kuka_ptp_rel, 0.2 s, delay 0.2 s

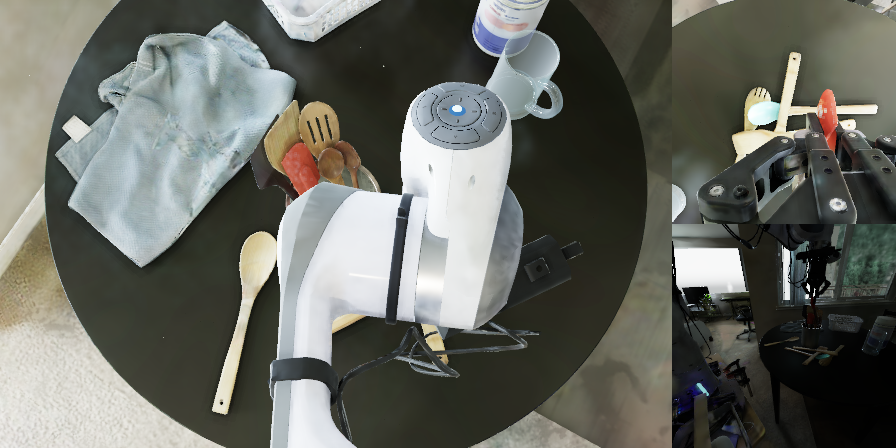R joints -14 5 -4 -101 -7 99 -33, 520 -199 358, -18 -9 -98, -31 95 -3, 10. Camera 372 -57 1160, 27 -3 -96, -12 -99 0

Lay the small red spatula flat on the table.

PTP_REL {A1 -1.44, A2 0.91, A3 -1.15, A4 -0.86, A5 2.66, A6 2.93, A7 -2.48}
GRIP(0.0)
